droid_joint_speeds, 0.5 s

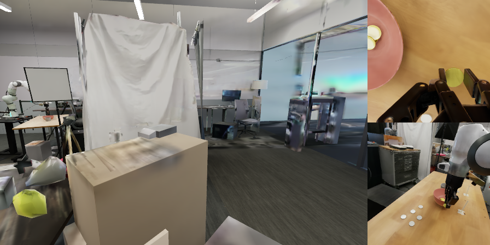R joints 1 22 4 -123 -4 146 -36, 569 58 111, 1 0 -100, -71 71 -1, 27. Camera 2899 -3476 615, 7 98 -20, 100 -7 0

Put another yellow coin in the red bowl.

[-0.27, 0.38, -0.02, 0.64, 0.00, -0.25, -0.56, 1.00]
